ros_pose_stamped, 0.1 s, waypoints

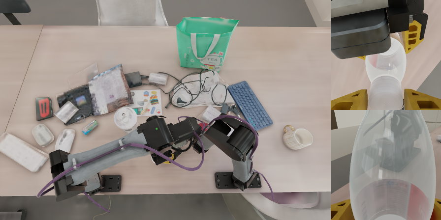R 110 38 82, -55 83 -4, 84 55 1, 58. L 109 37 183, -1 2 -100, -91 -42 0, 27. Camera 4 21 850, 37 -2 -93, -3 -100 1
right_pose: {position: {x: 0.1100, y: 0.0381, z: 0.0821}, orientation: {x: -0.338, y: -0.636, z: -0.333, w: 0.609}}
right_gripper: {position: 0.0583}
left_pose: {position: {x: 0.1086, y: 0.0369, z: 0.1830}, orientation: {x: -0.841, y: 0.541, z: 0.009, w: 0.007}}
left_gripper: {position: 0.0272}

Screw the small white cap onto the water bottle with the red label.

right_pose: {position: {x: 0.1085, y: 0.0363, z: 0.0792}, orientation: {x: -0.347, y: -0.637, z: -0.330, w: 0.604}}
right_gripper: {position: 0.0481}
left_pose: {position: {x: 0.1078, y: 0.0387, z: 0.1781}, orientation: {x: -0.838, y: 0.546, z: 0.005, w: 0.005}}
left_gripper: {position: 0.0167}
